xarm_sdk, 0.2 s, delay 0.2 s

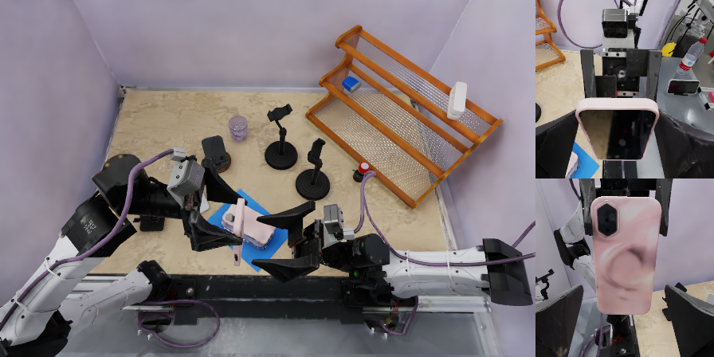R 48 18 341, 15 86 48, 98 -7 -18, 88. L 64 59 403, -7 -99 -7, -98 6 19, 75. Camera -152 11 957, 48 -1 -88, 0 -100 1
right.set_servo_cartesian([47.8, 17.9, 340.6, -20.4, -59.1, -76.1])
right.set_gripper_position(842)
left.set_servo_cartesian([63.6, 58.9, 403.5, 110.3, -78.5, -24.2])
left.set_gripper_position(715)

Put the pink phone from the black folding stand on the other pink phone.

right.set_servo_cartesian([47.5, 20.2, 341.3, -20.3, -59.5, -76.0])
right.set_gripper_position(850)
left.set_gripper_position(599)
